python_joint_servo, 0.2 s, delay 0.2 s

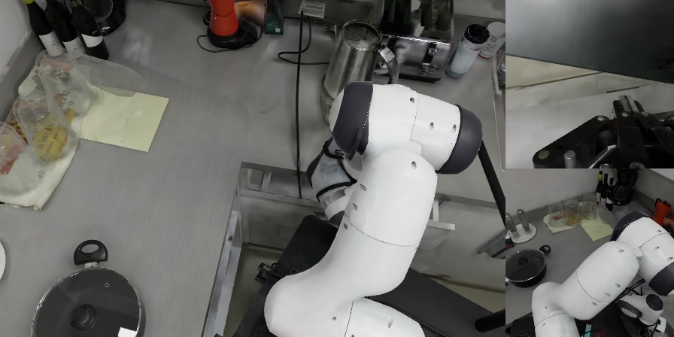R joints -79 39 7 -145 55 189 -46, 370 36 -48, 1 -5 -100, -15 99 -5, 0. Camera -174 62 1142, 42 25 -87, 52 -85 0
arm.servo_j([-1.376, 0.682, 0.119, -2.536, 0.956, 3.296, -0.807])
arm.gripper.move(0.000)

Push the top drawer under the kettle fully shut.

arm.servo_j([-1.501, 0.815, 0.221, -2.464, 0.931, 3.388, -0.840])
